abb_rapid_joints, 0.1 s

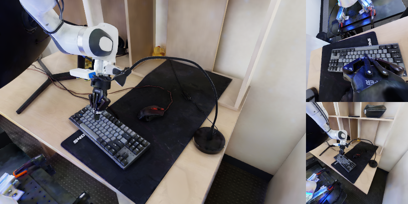R joints 11 27 -3 -119 -5 112 24, 417 40 59, -54 -19 -82, 14 94 -30, 0. Camera 88 -464 609, 62 44 -65, 58 -82 0
MoveAbsJ [11.1,26.7,-2.6,-119.4,-5.3,112.0,24.1], vmax, fine, tool0;
g_MoveTo 0.0;

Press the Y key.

MoveAbsJ [10.9,29.2,-3.1,-114.7,-5.6,108.6,22.7], vmax, fine, tool0;
g_MoveTo 0.3;
